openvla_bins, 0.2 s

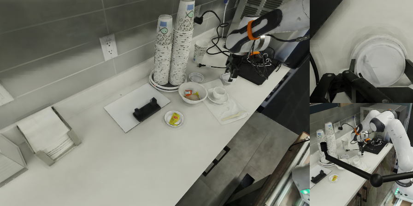R 451 -160 950, 1 68 73, -5 73 -68, 78. Camera 620, 3 -67 -75

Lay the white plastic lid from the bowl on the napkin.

128 131 131 127 128 128 108
